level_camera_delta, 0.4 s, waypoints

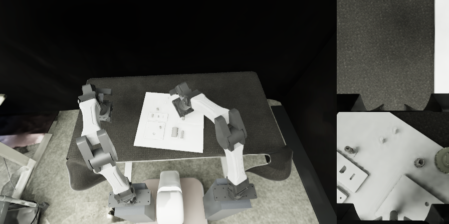R 62 933 586, -22 90 38, 87 0 49, 36. L -343 858 507, 4 93 37, 100 0 -9, 33. Camera 996, -2 84 55, 100 3 0

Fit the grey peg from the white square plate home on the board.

R501525499495501497501 L500499500500500500499
